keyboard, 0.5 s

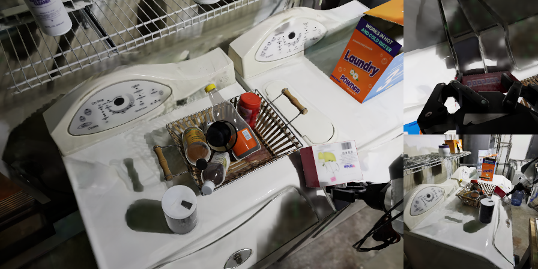R 408 786 347, -42 74 53, -91 -30 -30, 83. Camera 773, 0 83 56, 100 0 0

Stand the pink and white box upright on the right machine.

> d20 r5 w22 i1 l3
